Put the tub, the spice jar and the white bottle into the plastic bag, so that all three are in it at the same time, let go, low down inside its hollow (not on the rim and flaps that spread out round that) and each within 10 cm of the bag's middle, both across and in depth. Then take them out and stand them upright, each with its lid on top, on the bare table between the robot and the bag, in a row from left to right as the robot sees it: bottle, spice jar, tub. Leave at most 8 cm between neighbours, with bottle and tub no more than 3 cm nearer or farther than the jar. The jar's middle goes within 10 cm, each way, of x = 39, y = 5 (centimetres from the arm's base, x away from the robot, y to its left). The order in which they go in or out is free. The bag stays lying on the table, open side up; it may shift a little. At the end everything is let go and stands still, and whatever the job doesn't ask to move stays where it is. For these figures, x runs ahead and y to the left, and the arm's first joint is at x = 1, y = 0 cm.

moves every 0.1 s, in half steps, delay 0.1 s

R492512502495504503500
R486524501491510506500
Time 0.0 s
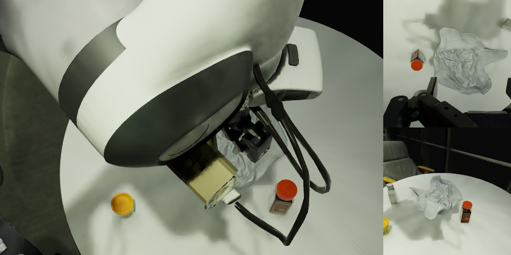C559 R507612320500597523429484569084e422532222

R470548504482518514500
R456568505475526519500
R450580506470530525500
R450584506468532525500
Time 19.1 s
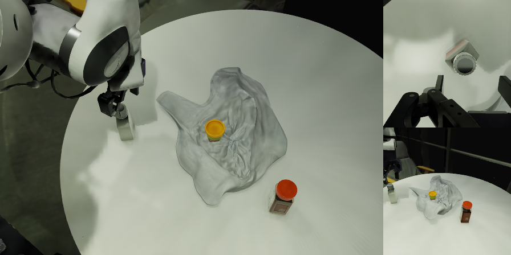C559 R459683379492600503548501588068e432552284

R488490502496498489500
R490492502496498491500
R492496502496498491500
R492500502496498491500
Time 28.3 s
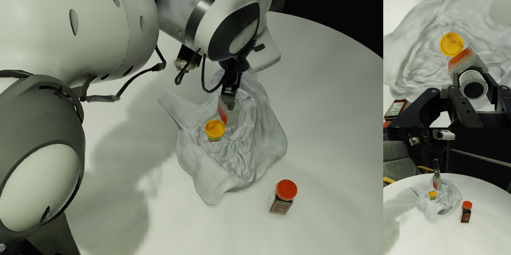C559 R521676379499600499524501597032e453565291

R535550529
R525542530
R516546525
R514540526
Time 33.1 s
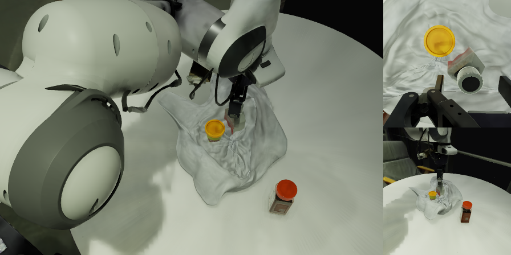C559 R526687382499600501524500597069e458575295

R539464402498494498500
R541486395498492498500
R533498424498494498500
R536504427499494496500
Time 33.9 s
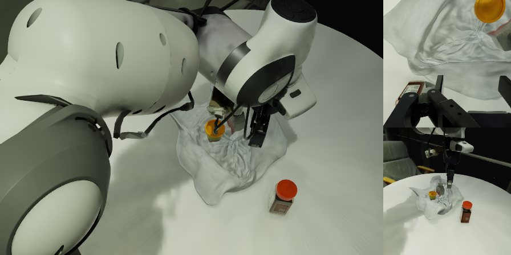C559 R535682359498600499522501598069e459563285

R540494428501492496500
R544496419501492496500
R537496435499494496500
R539496433501494496500
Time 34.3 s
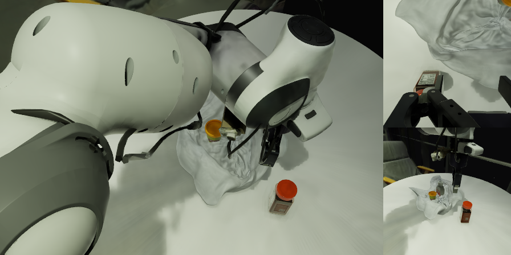C559 R539682348497600500520501598069e460559281

R540498436501494494500
R540498436501492494500
R536498446499494496500
R531500455499494496500
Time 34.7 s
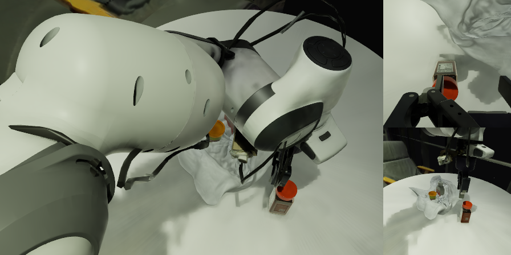C559 R543683338498600500519501598069e462557278

R529500465501494496500
R528502470501494494500
R527502474501494496500
R526502478501496496500
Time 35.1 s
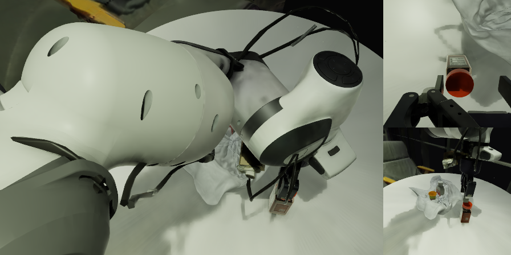C559 R546684333498600500517501598069e463556276

R525500483
R524502487501496496500
R520506490501496496500
R521508492501496496500
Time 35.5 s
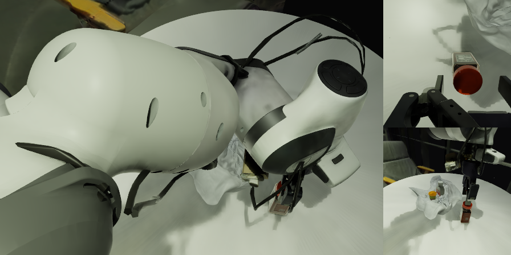C559 R547685330498600499517501599069e463556275

R519506494
R520504498
R520502500
R521500502
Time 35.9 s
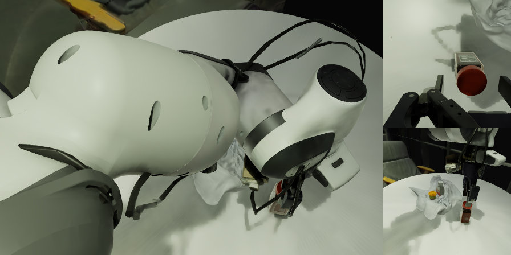C559 R547685329498600499517501599069e463556275

R521500502
R519500502
R517500503
R513502501
R509502502
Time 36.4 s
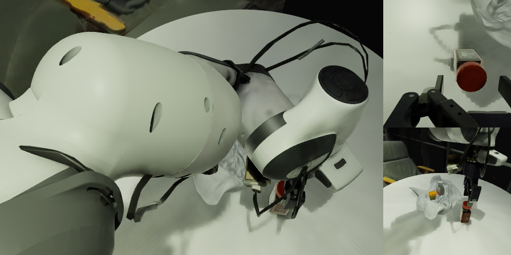C559 R548685328499600500516500599069e464556275

R507502505
R505504505
R505504505
R505504505
R505504505
R503504504
R503502504
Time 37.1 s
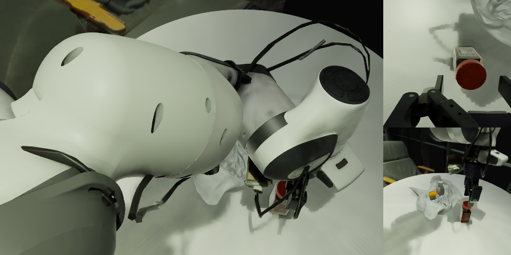C559 R549685329500600500515500599069e464556275

hold
hold
hold
hold
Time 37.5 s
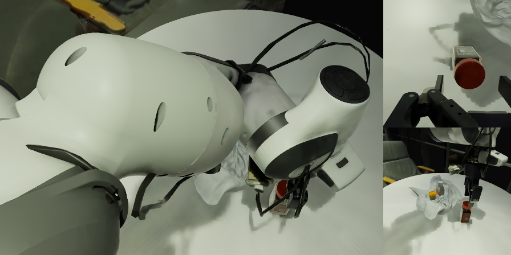C559 R550686329500600500515500599069e464557275

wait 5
R498512498
R500522500
R500528500
R502530502
R507530503
R509526504
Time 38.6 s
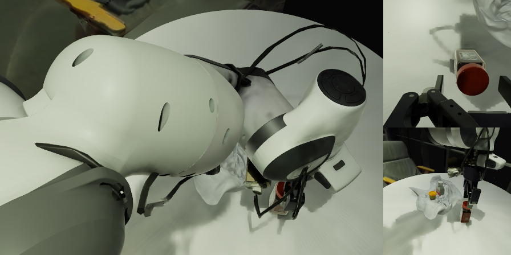C559 R548689328499600499515501599069e465558276

R509522504
R509520506
R508520507
R508516507
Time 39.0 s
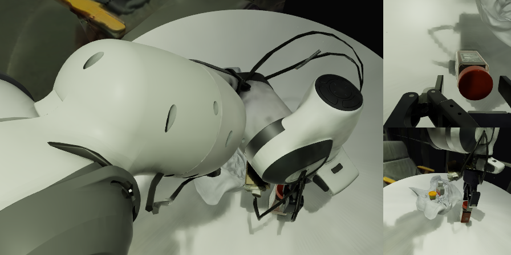C559 R549692328499600498515502599069e466560277

R508512507
R508508507
R508504507
R505504505
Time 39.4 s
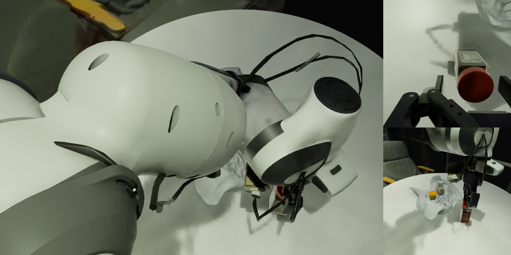C559 R549693329499600499515501599069e466560278

R505502503
R502502502500500500460
R500502500500500500460
R500500500500500500460
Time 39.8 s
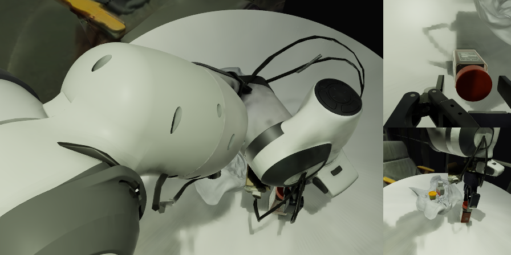C559 R550693329500600500516500599060e467561278

R500500500500500500460
R498500498500500500460
R498500498500500500460
R498500498500500500460
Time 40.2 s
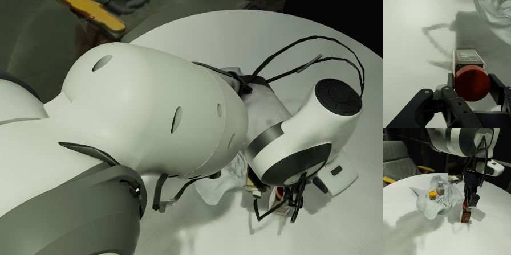C559 R550693329500600500516500599044e467561278

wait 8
R498482498
R498462500
R495422505
R490384510498502500490
R474356524498508500490
R463344536496516501490
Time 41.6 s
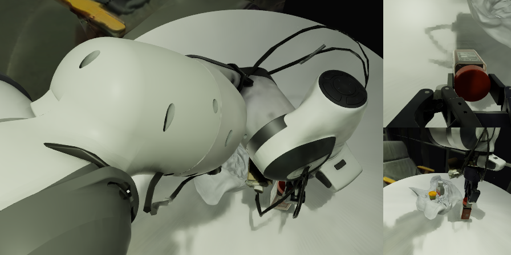C559 R550687331499600501516499599044e465558276

R449374548494522499490
R444410553491526498490
R446442552491526496490
R449474551489528496490
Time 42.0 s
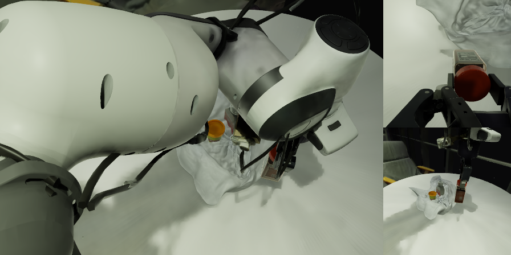C559 R542669341498600504525497597044e458552273

R453490551489528496490
R456498552489528496490
R460512555489528496490
R465526556489528496490
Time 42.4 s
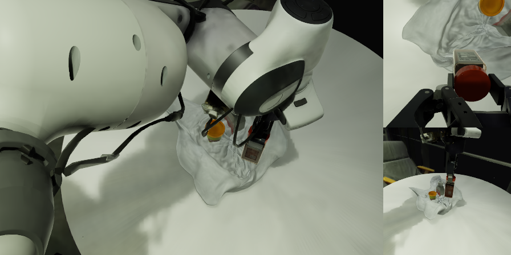C559 R532669351497600504537497593044e454552276

R467536558491528496490
R476554552491524496490
R487564544493520495490
R495566536495516495490
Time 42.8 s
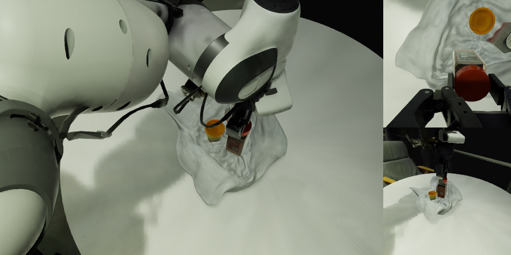C559 R524675359497600501547500588044e453555281

R505546523497512495490
R508536517497510496490
R509528514500508498490
R509524512500506498490
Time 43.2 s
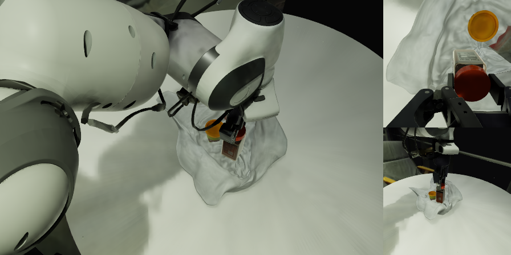C559 R523685361499600500550501587044e453560286

R509522512500506498490
R507516513
R509512512
R509510512
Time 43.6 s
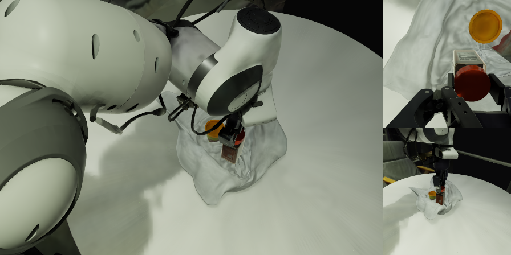C559 R523689361499600500551501586044e454562287

R509512512
R508508511
R508510511
R508510511
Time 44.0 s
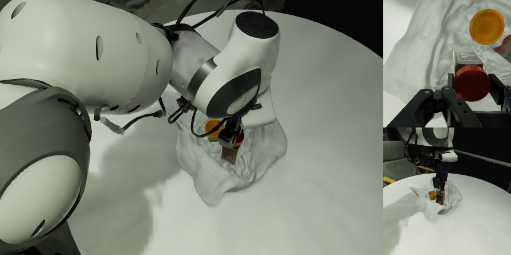C559 R523691361499600499551501586044e454563288

R508506511
R508502511
R509498512
R509496512
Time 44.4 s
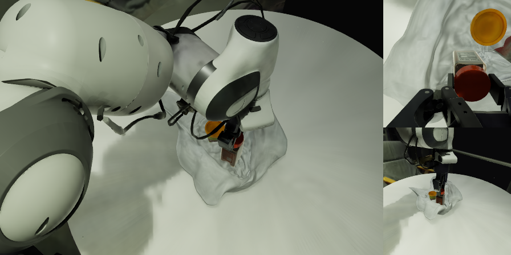C559 R523693361499600499551501586044e455564289

R508496509
R505498505
hold
hold
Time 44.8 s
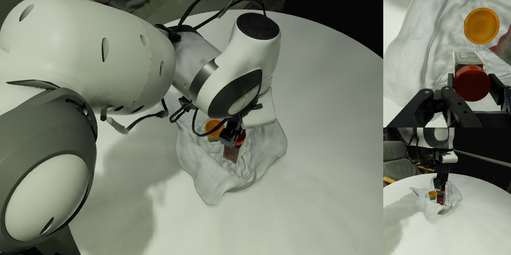C559 R525692363500600500552500585044e455564289

R497498496
R497498496
R497498496
hold
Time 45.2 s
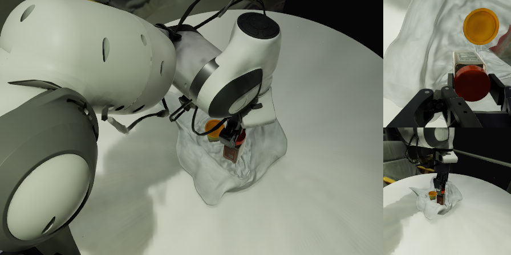C559 R524692363499600500553500585044e455564289

hold
hold
R500498498500500498525
R500498498500500498525
R500498498500500498525
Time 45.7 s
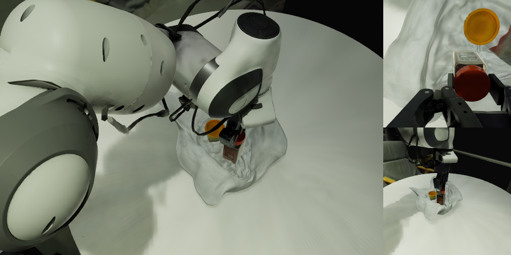C559 R524692363499600500553501585047e455564289

R500498498500498498517
R500498498500498498506
hold
hold
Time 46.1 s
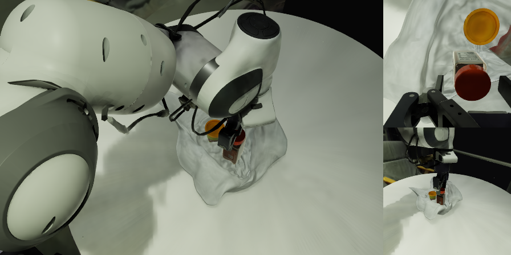C559 R524692363499600500553501585069e455564289

hold
hold
hold
hold
hold
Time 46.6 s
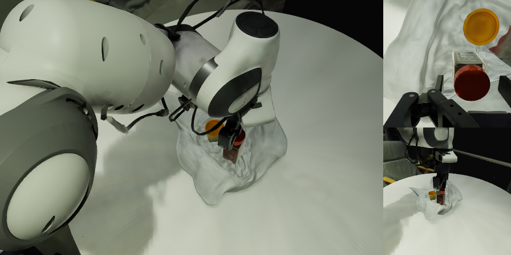C559 R524692363500600500552500585069e455564289

R499486496
R499474496
R499462496
R496454493
R494460489
R492470489
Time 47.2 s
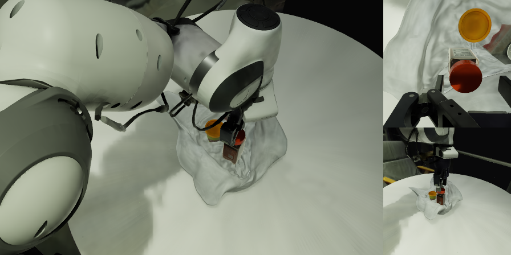C559 R525687364501600501552499586069e454562288

R491484488
R491494488
R493500487
R493502487
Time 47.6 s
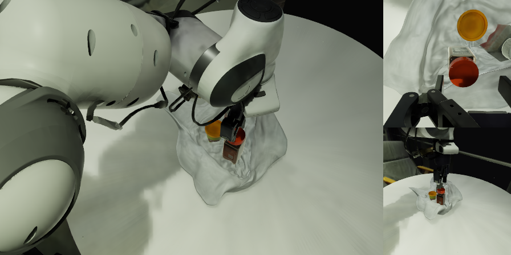C559 R525684364501600501552499586069e454561287

R493502487
R494500491
R497498495
R497498496
